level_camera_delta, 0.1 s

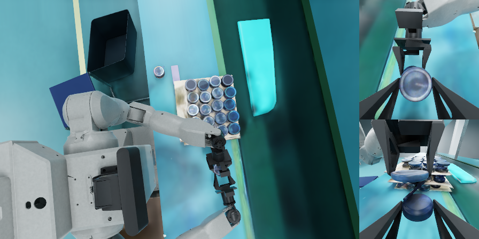R 211 1115 -152, -24 7 97, 97 0 24, 57. L 192 1057 -125, 16 71 -68, -97 0 -23, 61. Camera 1216, 0 99 11, 100 0 0

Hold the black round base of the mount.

R499502499499500501459 L495487502498500499459
